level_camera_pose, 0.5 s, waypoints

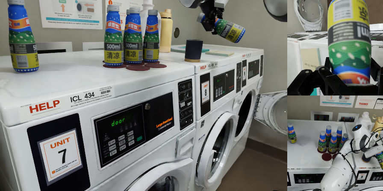R 340 -16 939, 58 69 44, -49 72 -48, 61. Camera 145, 2 33 94, 100 -5 0
R585496485558569544451572452061

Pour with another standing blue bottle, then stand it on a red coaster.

R583498482576554537470579446021
